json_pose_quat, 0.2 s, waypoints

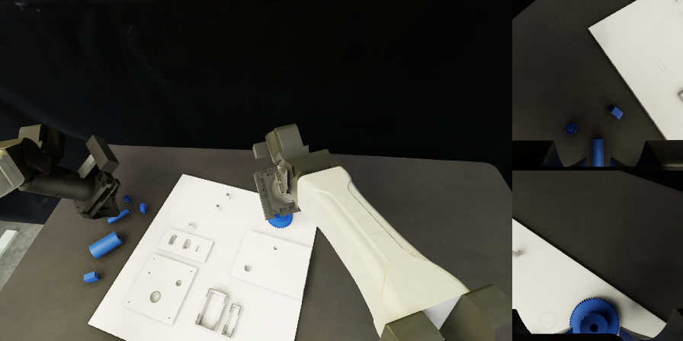R 500 -41 38, 43 18 -89, 37 -93 -1, 53. L 471 364 40, 36 -36 -86, -71 -71 0, 26. Camera 198 -25 569, 62 9 -78, 10 -99 -3
{"right": {"position": [0.500, -0.041, 0.038], "rotation": [0.048, -0.954, -0.182, -0.232], "gripper": 0.053}, "left": {"position": [0.471, 0.364, 0.040], "rotation": [0.103, 0.891, -0.368, 0.245], "gripper": 0.026}}

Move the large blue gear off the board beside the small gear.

{"right": {"position": [0.502, -0.038, 0.035], "rotation": [0.050, -0.951, -0.189, -0.239], "gripper": 0.052}, "left": {"position": [0.471, 0.365, 0.040], "rotation": [0.107, 0.888, -0.372, 0.250]}}
